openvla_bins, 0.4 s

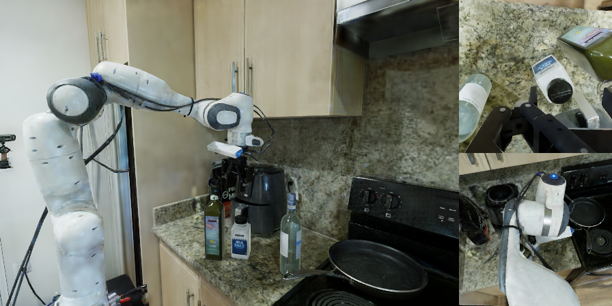R 21 131 859, -8 98 21, -71 -20 68, 70. Camera 562, -1 -99 -13

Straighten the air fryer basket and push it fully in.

134 162 205 125 116 111 205
